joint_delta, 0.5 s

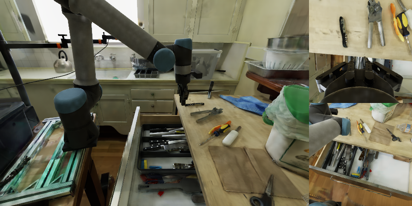R joints -194 -83 116 -129 -90 -4, 522 9 73, 9 -2 -100, -17 -99 1, 27. Camera 212 -550 383, 23 85 -46, 97 -25 1

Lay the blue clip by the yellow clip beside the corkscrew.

R337389675447407304496
